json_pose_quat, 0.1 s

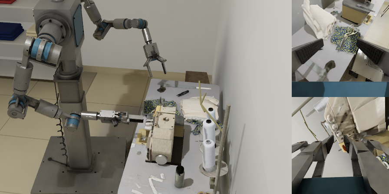R 419 -286 181, 99 -10 0, 5 45 -89, 30. L 524 177 171, 29 -61 -74, -91 -42 -1, 92. Base. Camera 469 -1747 1335, -1 82 -57, 100 1 0
{"right": {"position": [0.419, -0.286, 0.181], "rotation": [0.583, -0.339, 0.621, -0.400], "gripper": 0.030}, "left": {"position": [0.524, 0.177, 0.171], "rotation": [0.190, 0.785, -0.505, 0.304], "gripper": 0.092}, "base": [0.000, 0.000, 0.000]}

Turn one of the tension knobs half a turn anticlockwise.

{"right": {"position": [0.434, -0.287, 0.185], "rotation": [0.616, -0.284, 0.647, -0.349], "gripper": 0.031}, "left": {"rotation": [0.190, 0.785, -0.505, 0.305], "gripper": 0.093}}
